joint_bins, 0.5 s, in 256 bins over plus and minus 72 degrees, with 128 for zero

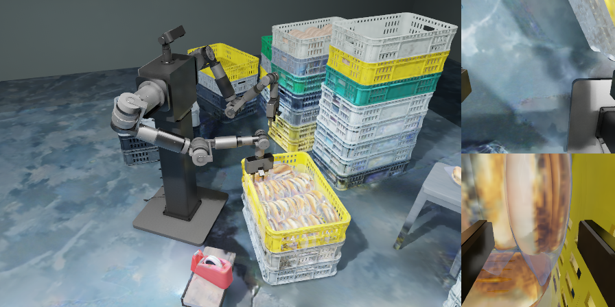R joints 151 -114 -104 -27 4 90 80, 497 6 404, -1 4 -100, -79 -61 -2, 46. L joints -117 -88 105 -111 -13 133 -21, 463 413 546, 4 -3 -100, -1 -100 3, 80. Camera 875 -1473 1618, -28 77 -56, 94 34 0

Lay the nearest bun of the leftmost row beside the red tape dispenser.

128 128 128 138 128 118 128 149 128 128 128 128 128 128 128 255
